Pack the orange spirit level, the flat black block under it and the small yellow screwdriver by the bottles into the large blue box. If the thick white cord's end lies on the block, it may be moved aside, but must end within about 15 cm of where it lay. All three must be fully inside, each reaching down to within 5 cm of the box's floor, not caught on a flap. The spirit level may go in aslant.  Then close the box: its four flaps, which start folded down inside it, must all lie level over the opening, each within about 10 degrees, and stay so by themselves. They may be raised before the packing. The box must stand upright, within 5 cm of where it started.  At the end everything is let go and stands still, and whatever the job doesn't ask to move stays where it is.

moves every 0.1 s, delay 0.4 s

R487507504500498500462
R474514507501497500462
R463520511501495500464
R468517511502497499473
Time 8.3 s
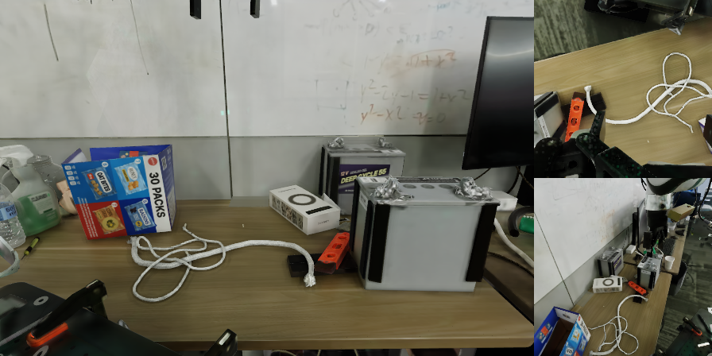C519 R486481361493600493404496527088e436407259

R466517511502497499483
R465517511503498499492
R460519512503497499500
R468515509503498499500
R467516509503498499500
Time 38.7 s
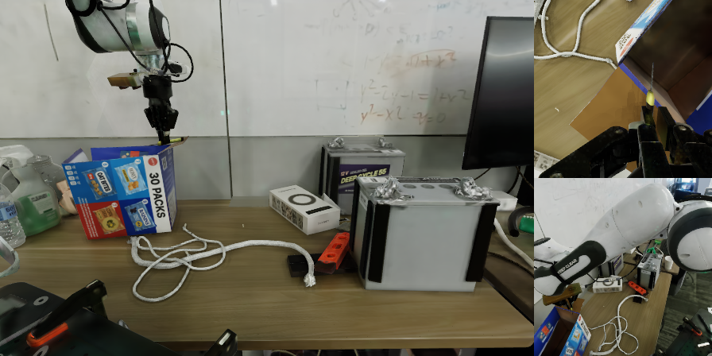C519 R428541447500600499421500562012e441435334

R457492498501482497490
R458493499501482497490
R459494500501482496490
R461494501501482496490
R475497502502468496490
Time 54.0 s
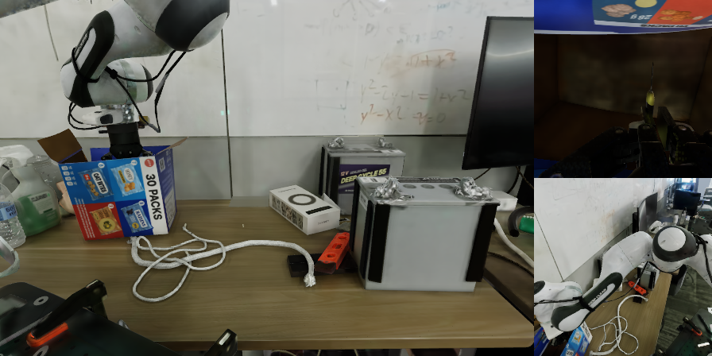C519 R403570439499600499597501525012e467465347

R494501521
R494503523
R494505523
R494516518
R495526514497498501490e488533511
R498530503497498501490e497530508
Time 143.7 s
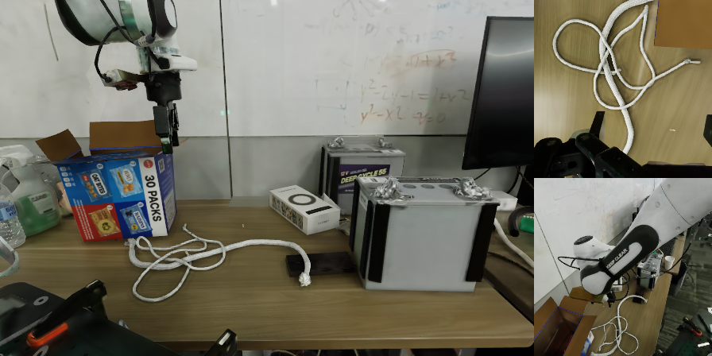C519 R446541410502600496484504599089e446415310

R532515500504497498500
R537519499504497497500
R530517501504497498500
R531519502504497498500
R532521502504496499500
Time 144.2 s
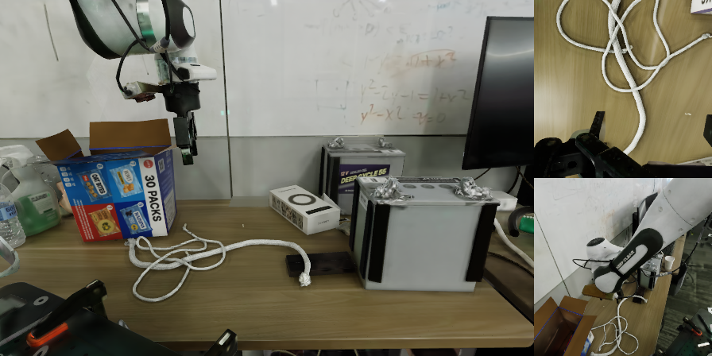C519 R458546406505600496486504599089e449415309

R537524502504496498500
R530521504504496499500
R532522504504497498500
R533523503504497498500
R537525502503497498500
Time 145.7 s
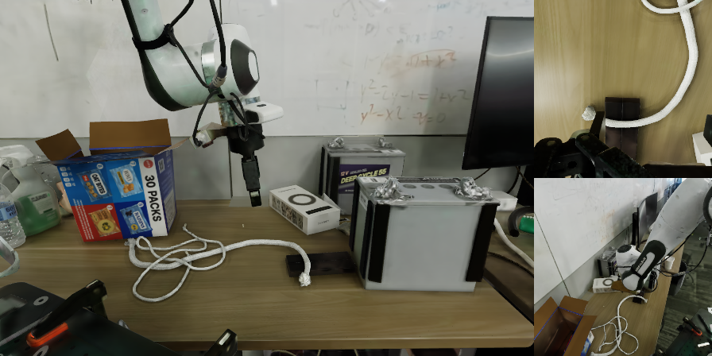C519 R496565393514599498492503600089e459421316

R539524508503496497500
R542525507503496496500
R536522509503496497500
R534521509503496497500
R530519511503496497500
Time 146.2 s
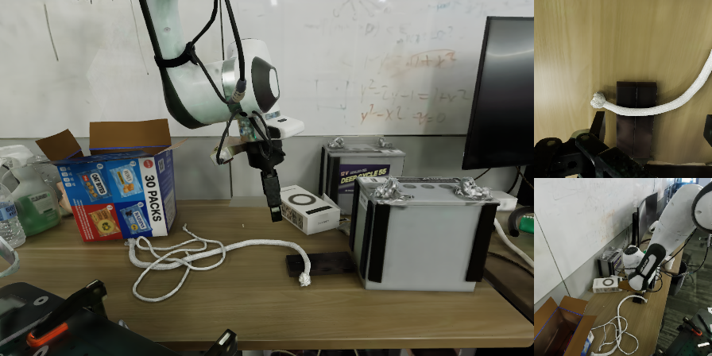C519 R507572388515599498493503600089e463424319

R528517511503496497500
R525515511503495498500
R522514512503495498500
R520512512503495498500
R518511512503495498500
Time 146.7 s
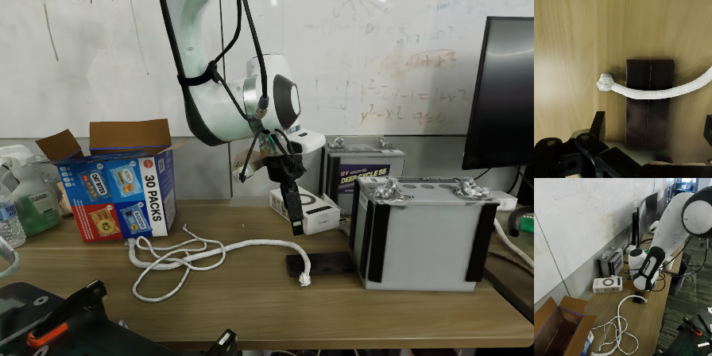C519 R517578385518598498495503600089e467428322

R516510512503495498500
R516510512503495498500
R517510512502495498500
R515508512502495498500
R513507513502495498500
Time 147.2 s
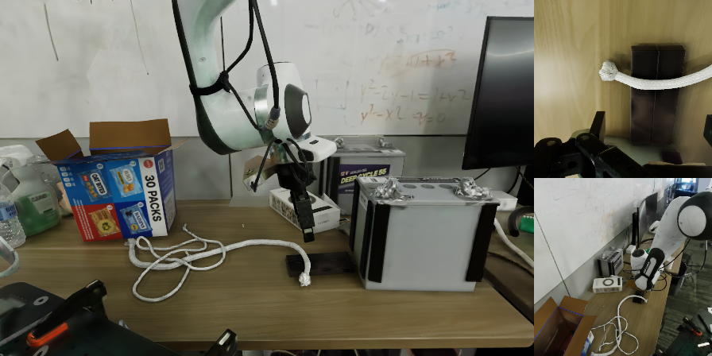C519 R522581384519598498496503600089e470431324

R510506513503495498500
R508505514503495498500
R508505513503495498500
R508505513502495498500
R507505511502495499500
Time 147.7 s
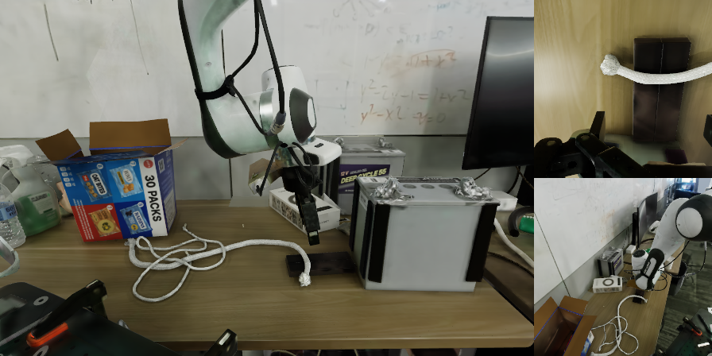C519 R525582384519598498496503600089e471432324

R505504508501497499500
R503503504
R501501502
hold
R499498499
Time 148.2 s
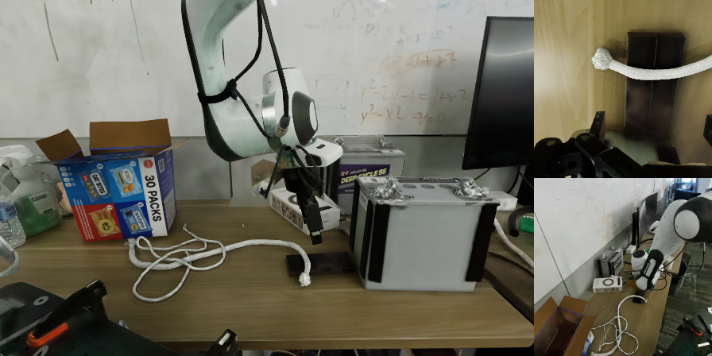C519 R527583386521598501492501600089e471433325

R499498499
R499498499
R499498499
R499498499
R499498499
R499498499
R499498499
R503512501
R507527503
R510535504
R512546507
R513552508
R510551508
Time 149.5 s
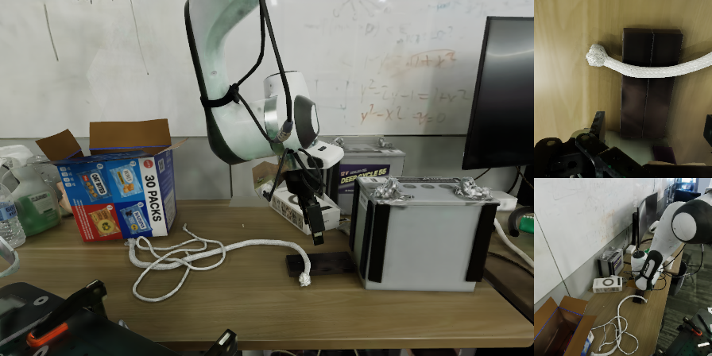C519 R527585387521598501491501600089e472436327

R508548508
R494534505
R482521503
R471511501
R463504499501503500500
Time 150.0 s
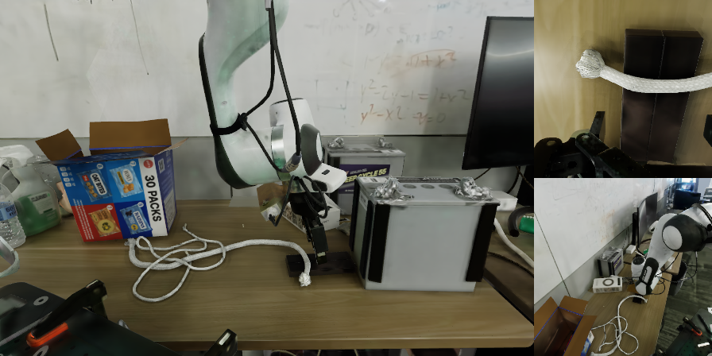C519 R530598387521598500490502600089e476444332

R459501496500503500500
R457500492500503500500
R458497490500503500500
R460495488501504500500
R470494489501504500500
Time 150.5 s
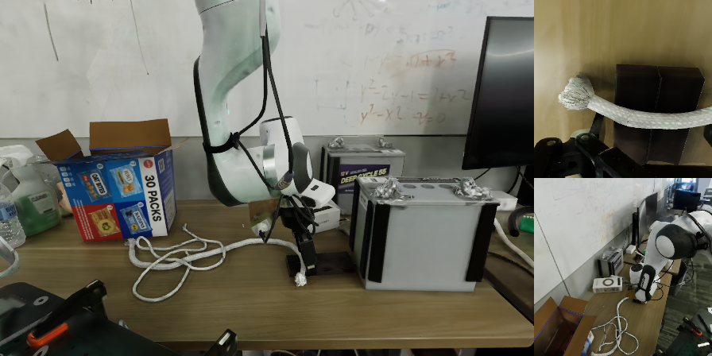C519 R523605389520598501489501599089e474449337

R489494491501504500500
R505494494500504500500
R514495496501504500500
R512496497501503500500
R511498498
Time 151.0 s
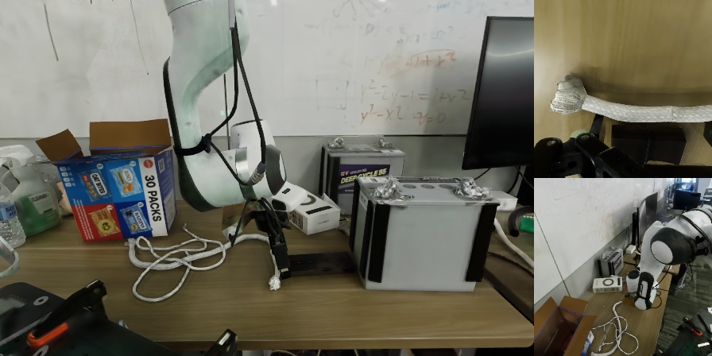C519 R510606388521598501489501599089e466448339

R510499500
R510499501
R510499502
R510500502
R510501502
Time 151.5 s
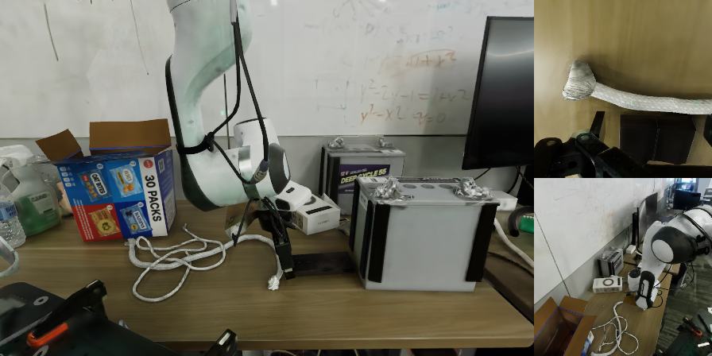C519 R513605386521598501491501600089e466447339

R507502502
R503502502
R500503501
R498504501
R498504501
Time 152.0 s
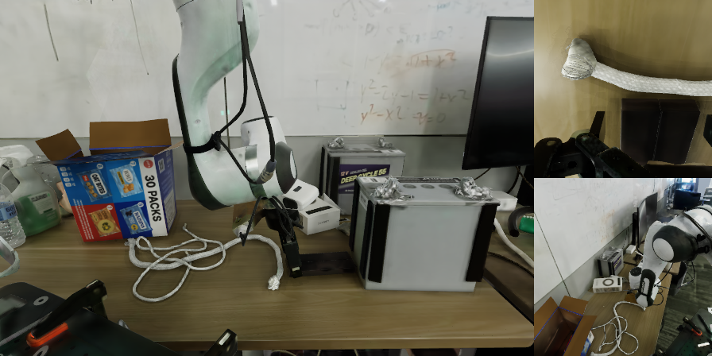C519 R517604386522598502492500600089e468447338

R498504501
R498504501
R499503500
R500503500
R500502500
hold
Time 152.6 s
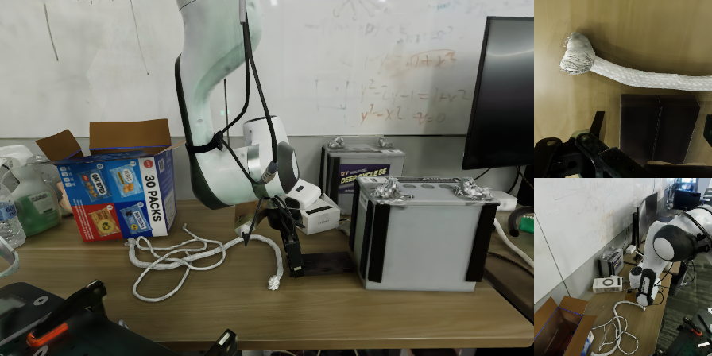C519 R517604387522598502491500600089e469447338

hold
hold
hold
hold
R500500499500501500460
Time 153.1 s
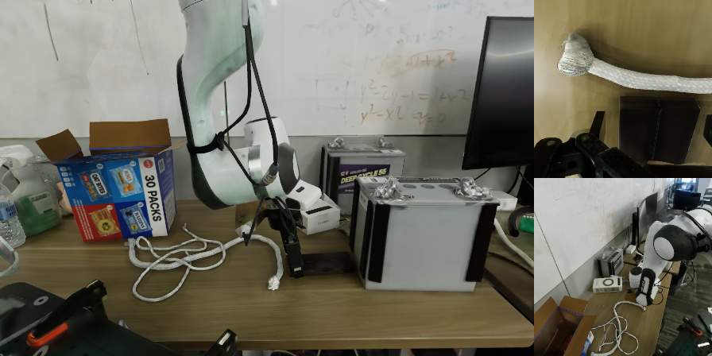C519 R517604387521598501491500600089e470448338

R500500499500501500460
R500500500500500500460
R500500500500500500460
R500500500500500500460
R500500499500500500460
R500500499500500500460
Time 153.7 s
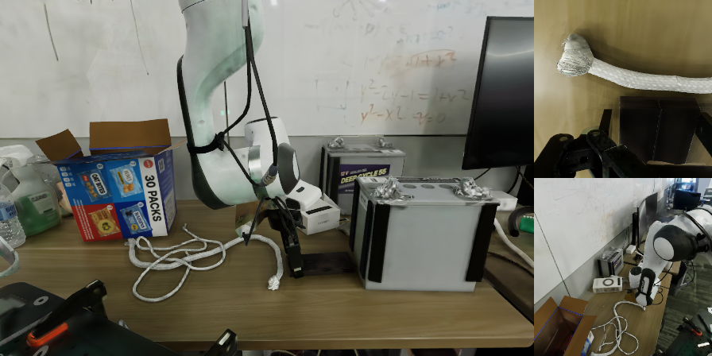C519 R517605387521598501492500600073e470448338

R500500499500500500460
hold
hold
hold
hold
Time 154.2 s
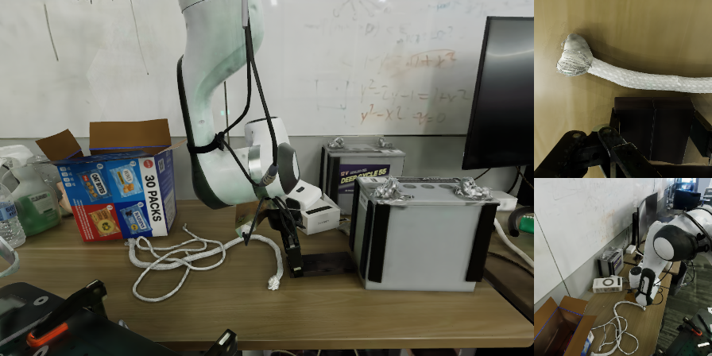C519 R517604387521598501492500600064e469447337

R497488499
R494476499
R487459498
R479443497
R469428495
R462420492
R469436490
R467436487
R466436486
R460435490500502501490
R454432495
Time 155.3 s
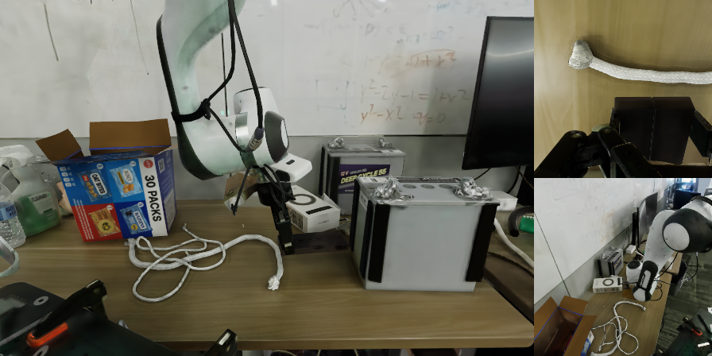C519 R511589389521598501490501600064e464436331

R447435501500501502490
R442439506500501503490
R444450508501501503490
R449459509501501503490
R454467509501501503490
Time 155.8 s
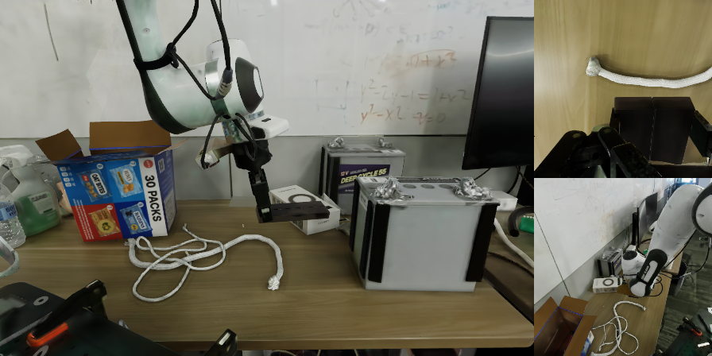C519 R499569389520598500489502599064e456421318

R469477505
R471477508500501502490
R470475511500501502490
R465472515500500502490
R472475513
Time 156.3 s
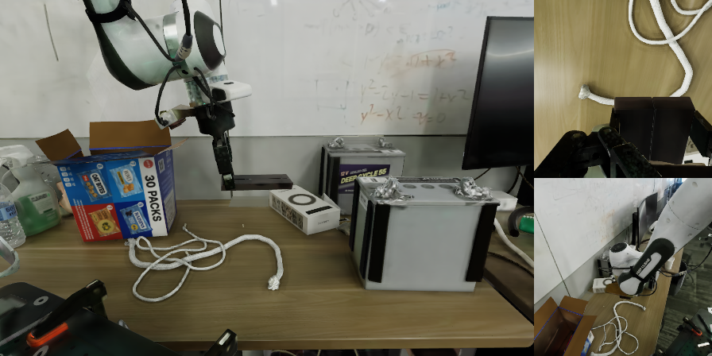C519 R479554395515599501485502599064e449414307

R470474514501500502490
R469473514
R465471516500500502490
R472475513
R470475514500501502490
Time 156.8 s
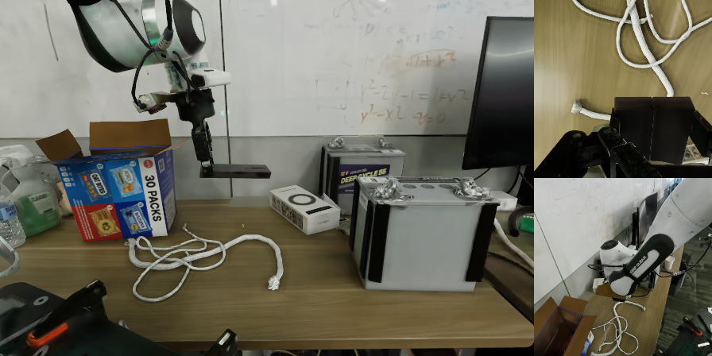C519 R468548399512599500483502599064e446413305

R469474515500501502490
R465472516500501502490
R473476513
R471476514501501501490
R470475515500501502490
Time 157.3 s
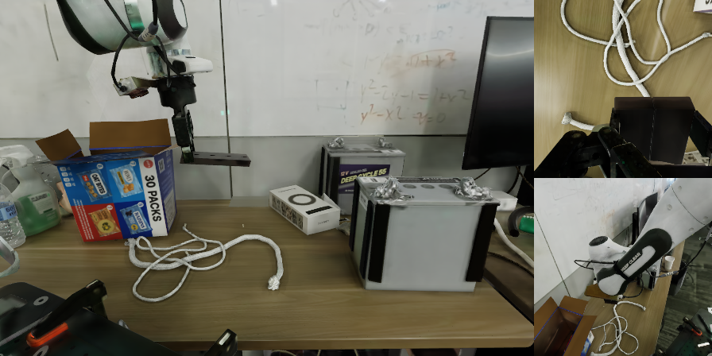C519 R456542404508600500480502598064e444413304

R465473517
R473478515
R470480517500502502490
R468483519500501502490
R464483522500501503490
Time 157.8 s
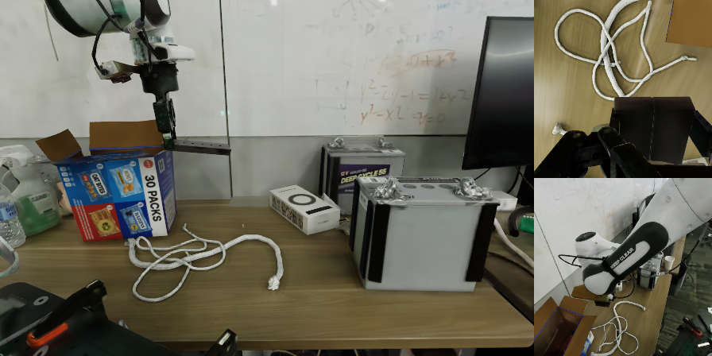C519 R445535409505600500477501597064e442413305

R459485525499500503490
R457487526499500503490
R457489528498500503490
R457493529498500504490
R458496530498500504490
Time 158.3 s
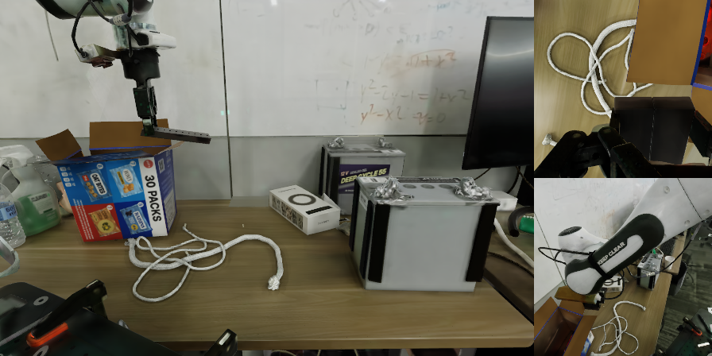C519 R432528414501600500474500597064e440413306

R458498531498500504490
R458501531498500504490
R457502532498500504490
R458503531498500504490
R468502526498500503490
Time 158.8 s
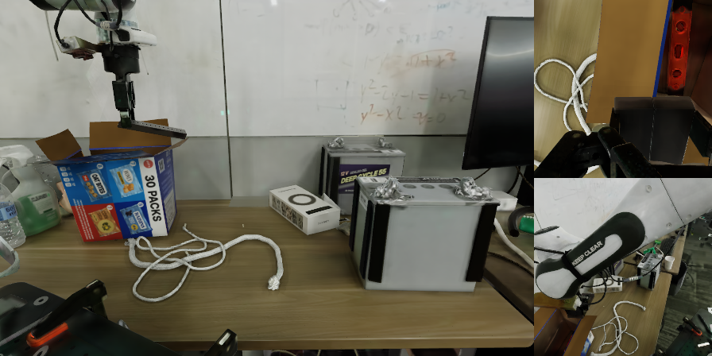C519 R416525422494600498469500595064e438417313

R473502523499501503490
R478501521499501502490
R480499519499501502490
R481498517
R484498515499501501490
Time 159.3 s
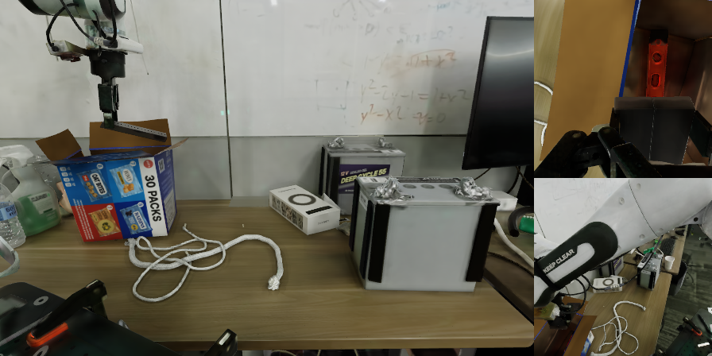C519 R401527431488599495465500594064e435423322

R486498513
R488498512
R490498511500501500490
R490498511
R490498510499502500490
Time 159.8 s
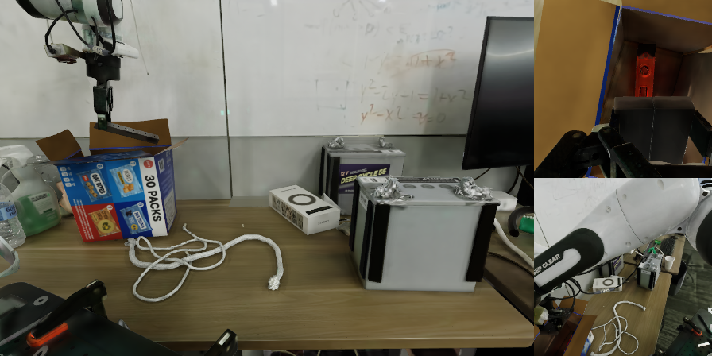C519 R394528435485599494464500593064e434428327

R492498509
R495497508
R497497507
R498497506
R498497505
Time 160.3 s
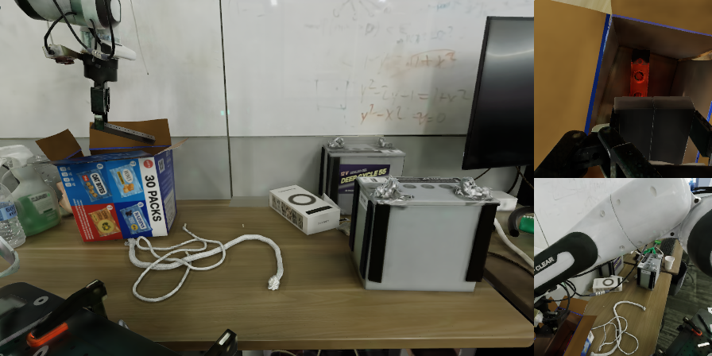C519 R391529437484598493463500593064e433430330

R498497504
R499497504
R500498503
R501499502
R502501501
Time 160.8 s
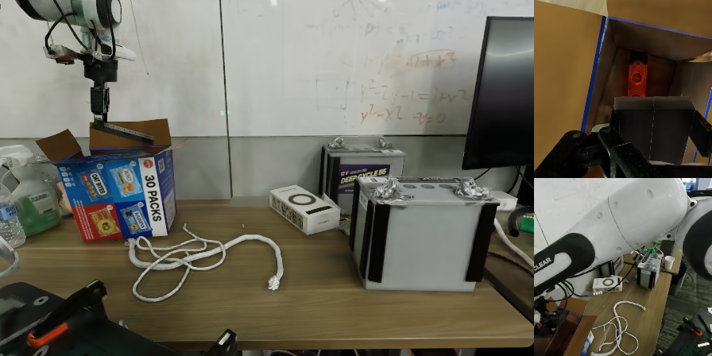C519 R390529438483598493463500593064e432431331

R503501500
R503501500
R503500500
R502500500
hold
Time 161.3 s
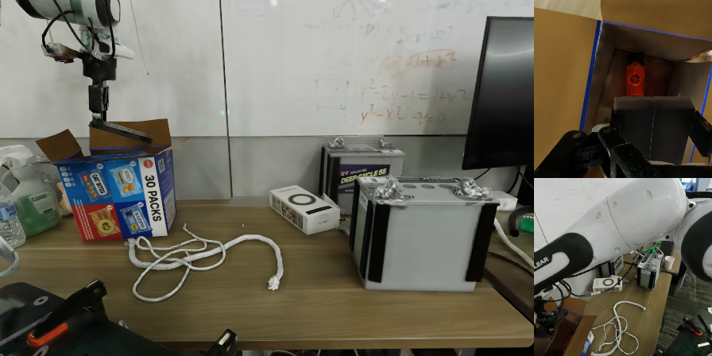C519 R389528439483598493465501594064e432432331

hold
R502515500
R502530500
R502544501501499500490
R501540502
R501543502
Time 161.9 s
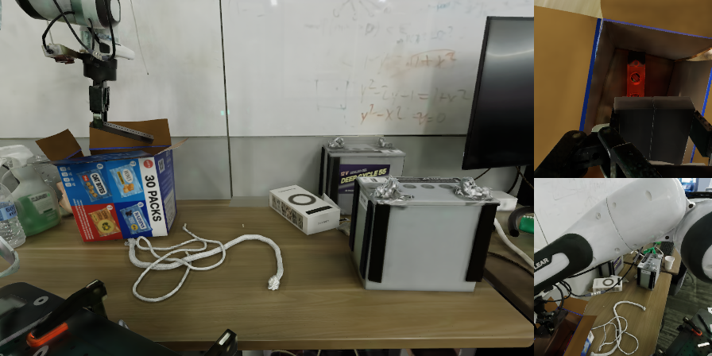C519 R390528439484598493465501594064e432432332

R501543502503498501490
R502546502503498501490
R501535501503498501490
R501537501503498501490
R501539501503498501490
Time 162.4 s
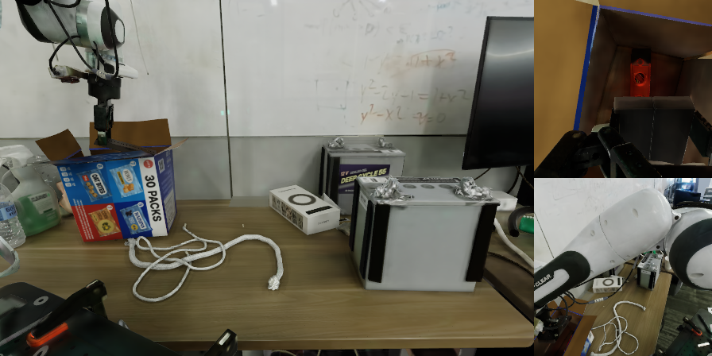C519 R390541439485598491465503594064e432436335

R501543501503497501490
R501548500503497501490
R501551501503497501490
R501550501503497501490
R501546501503498501490
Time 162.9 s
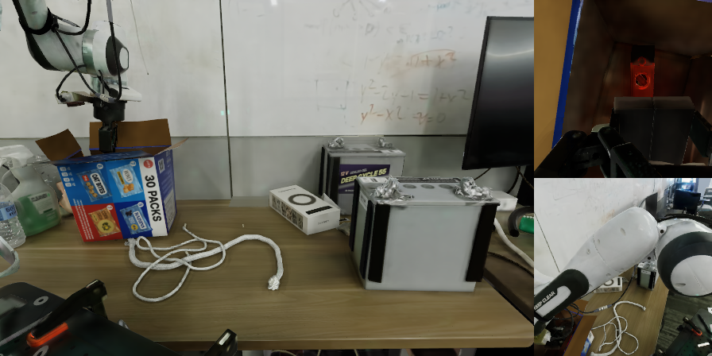C519 R391555439485598491466503594064e431442339

R500539502503498501490
R500532503503498501490
R499525505503497501490
R499519506503497501490
R499515506503497501490
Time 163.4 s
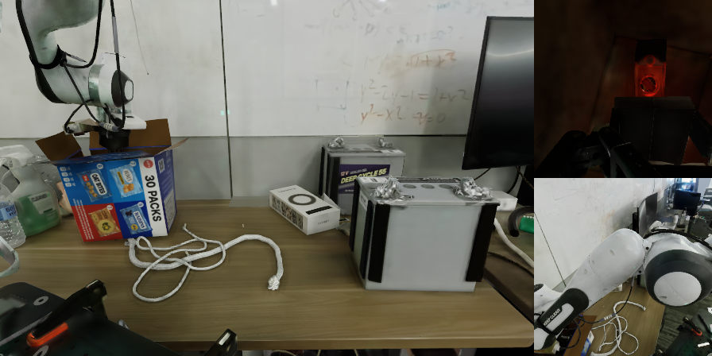C519 R391573438485598491466503594064e430450344

R499513506503498501490
R499512506503498501490
R499512506503498501490
R499512506503498501490
R500512506504498501490
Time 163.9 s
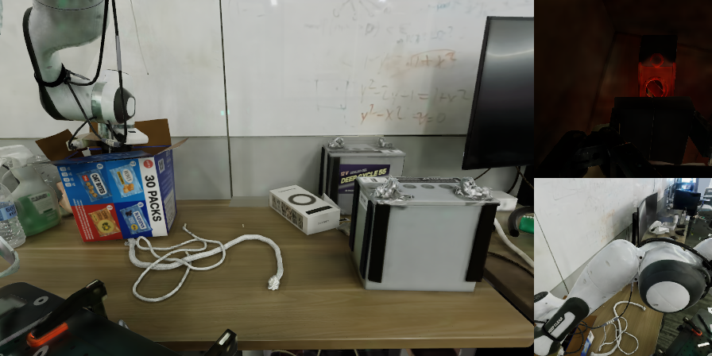C519 R391582437485598491466504594064e430454346

R500510505504498501490
R500507505503498501490
R500506504503498502490
R500505504503498502490
R500505504503498502490
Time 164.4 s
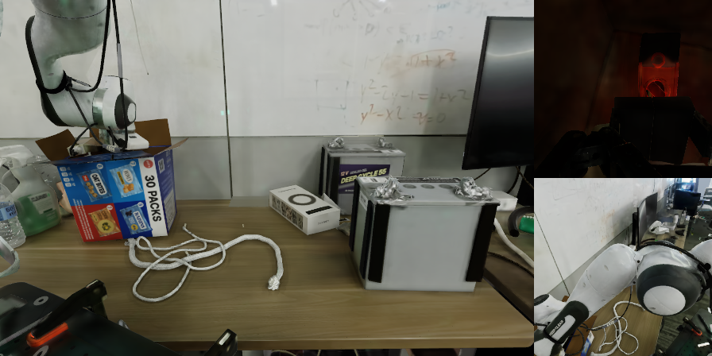C519 R391585437485598491466503594064e430457347

R500505504503498502490
R500505503502498501490
R500503501
hold
hold
hold
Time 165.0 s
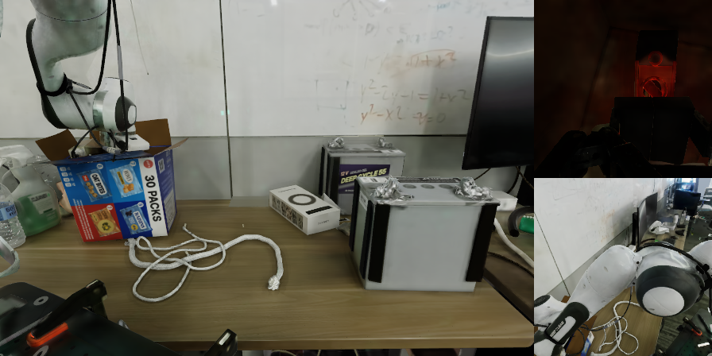C519 R391586438485599493465501594064e429457347

hold
hold
hold
hold
R499499499
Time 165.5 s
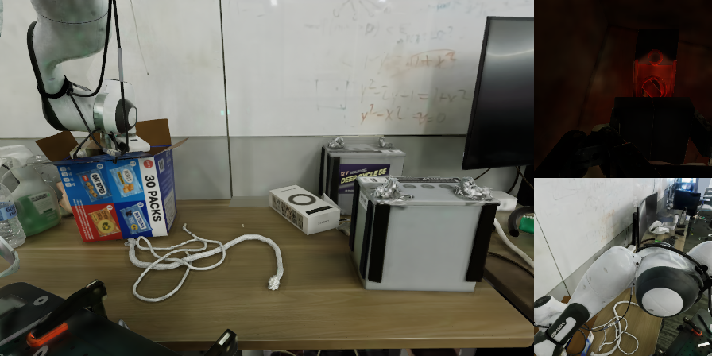C519 R391587439485599494463500593064e429458347

R499499498
R499499498500500501514
R499499498500500501512
R499499498500500501512
R499499498500500501506
R499499498
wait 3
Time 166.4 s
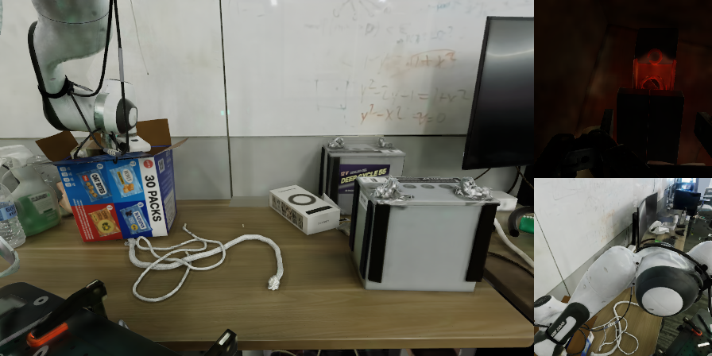C519 R391587439484599494464500593076e430458347

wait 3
R501491496
R502484492
R503467492
R503453492
R503442491
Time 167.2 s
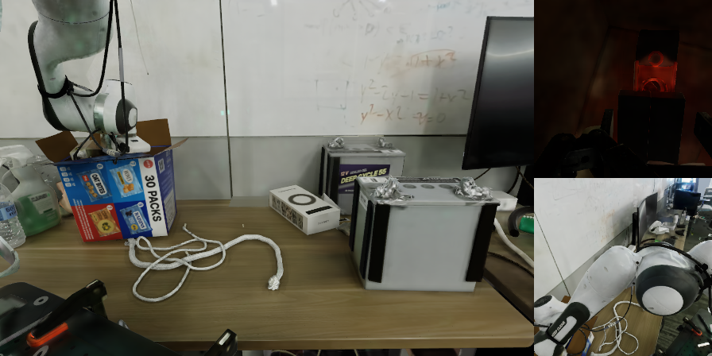C519 R391587438484598494463500593076e430457347

R504436489
R505434487497500499500
R505435486497501499500
R506433484496501499500
R507431483496501498500
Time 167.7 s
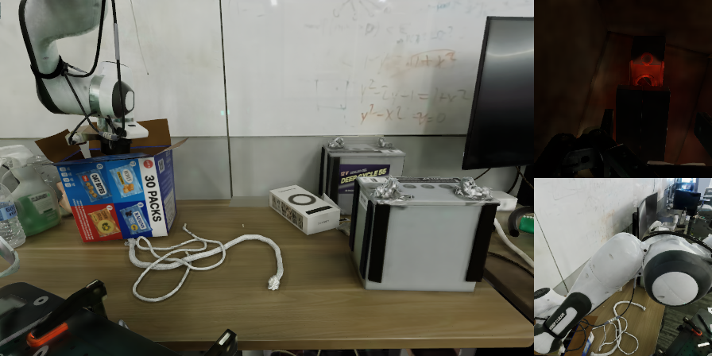C519 R391574439483598496463497593076e431449343

R512433485496502499460
R517435488497503500460
R528452495496505502460
R538468501496506503460
R540482506496505504460
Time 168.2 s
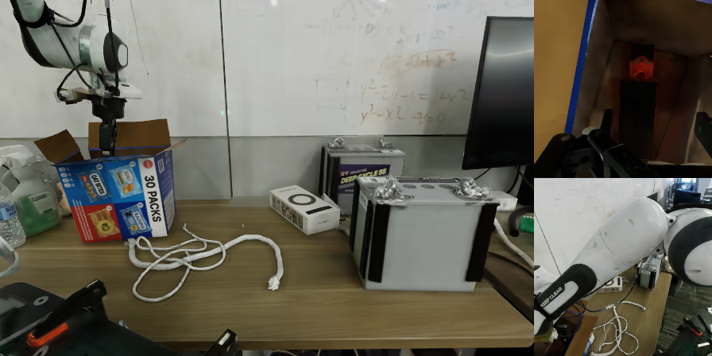C519 R392549436483598496462498593075e433435334

R542491509495505505460
R542493512495505505464
R541492515495505505473
R528492514496503504482
R528495516497503505491
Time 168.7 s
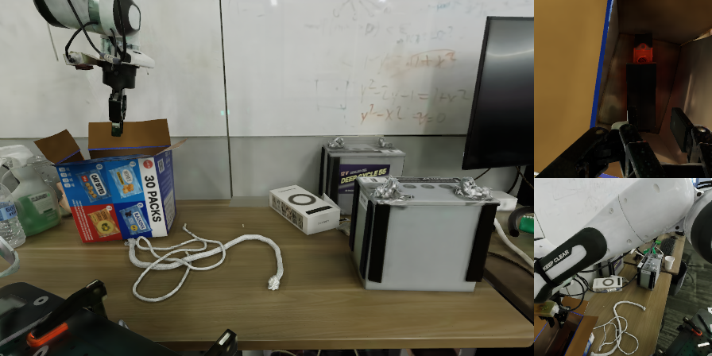C519 R403532436479598496468498595032e438428328

R530499518497503506500
R536501520497503507500
R541508520497503508500
R544513520498503509500
R543518519498502510500
